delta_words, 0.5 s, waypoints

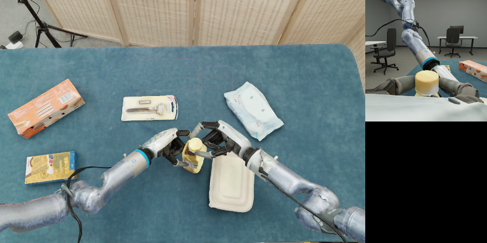R 31 673 205, -96 -2 -28, -28 2 96, 33, tips -14 99 110, -38 133 133, -35 78 85, -49 75 73, -66 69 67. L 19 771 208, 80 48 -36, 41 1 91, 56, tips -2 93 118, 18 142 139, 23 79 99, 39 77 85, 54 69 73. Camera 867, 0 93 38, 100 0 0

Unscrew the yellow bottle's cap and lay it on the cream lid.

R left 1 up 12 tipaway 2 ccw 18 tipright 1 close 33t500500500i500500500 L left 1 down 1 away 4 tipaway 1 cw 15 tipleft 1 close 47t500500500i500500500
